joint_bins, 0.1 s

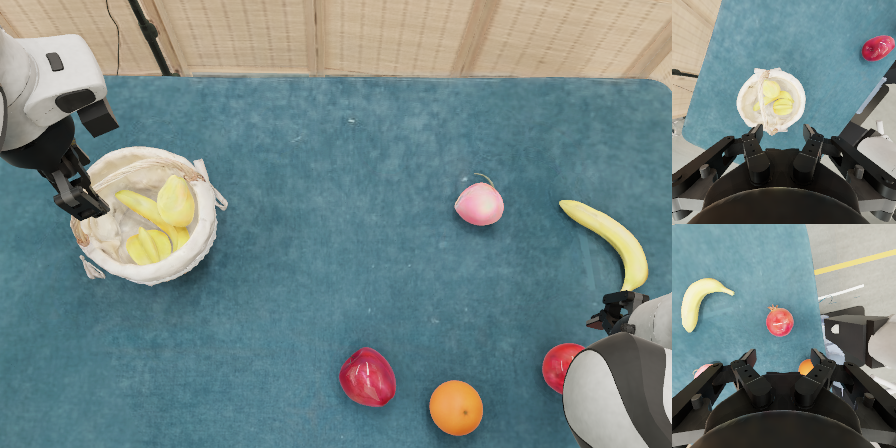R joints -8 -23 -9 -162 -4 139 42, 340 -348 184, 0 0 -100, -98 18 0, 85. L joints 8 -10 -3 -130 0 121 18, 487 291 302, 0 0 -100, -84 -54 0, 63. Camera 249 -17 846, 36 2 -93, 7 -100 1

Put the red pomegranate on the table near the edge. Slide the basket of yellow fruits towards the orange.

127 132 127 128 128 132 127 255 128 131 128 131 128 128 125 191
